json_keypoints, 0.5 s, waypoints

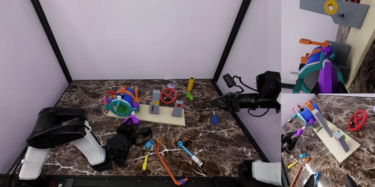R 262 -327 217, 45 76 -47, 67 -63 -39, 42. L 253 42 92, 99 -17 -3, -7 -23 -97, 28. Camera -173 -25 634, 76 3 -65, 2 -100 -2
{"right": {"points": [208.6, -418.7, 273.4, 241.6, -307.8, 229.1, 283.1, -347.0, 205.1]}, "left": {"points": [134.3, 62.3, 95.3, 250.9, 36.8, 68.4, 254.2, 47.9, 114.9]}}

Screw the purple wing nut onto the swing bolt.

{"right": {"points": [208.8, -418.8, 273.1, 241.8, -307.8, 228.9, 283.4, -347.0, 204.8]}, "left": {"points": [137.3, 61.5, 95.1, 255.0, 40.0, 82.0, 256.3, 44.8, 101.3]}}
